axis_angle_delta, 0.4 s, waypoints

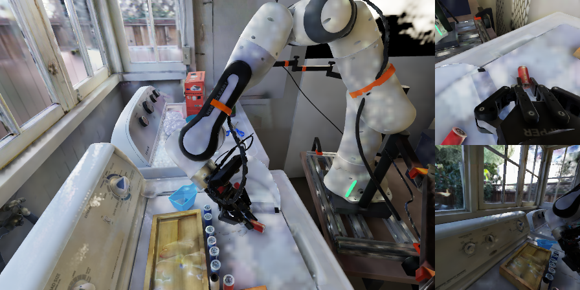R 347 261 26, -74 31 -59, 39 92 0, 23. Camera 385 679 558, 12 -83 -54, -99 -15 0

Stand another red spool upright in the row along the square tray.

position: 0.5 -0.2 2.1; rotation: 0.15 0.89 0.44 0.3; gripper: 0.0
